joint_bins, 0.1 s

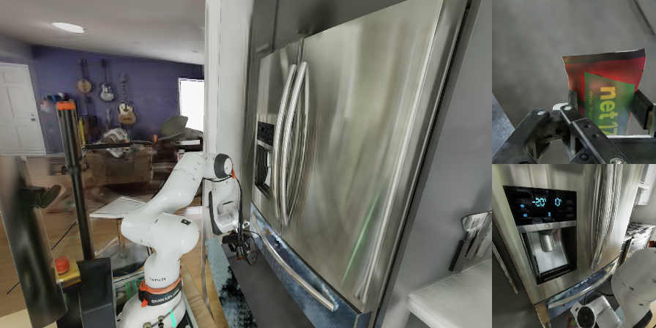R joints 41 50 -10 -113 -38 162 25, 507 262 -258, 21 -26 -94, -68 66 -33, 55. Camera -109 -624 600, 54 80 -26, 84 -54 7

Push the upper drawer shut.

126 135 128 133 136 133 139 45
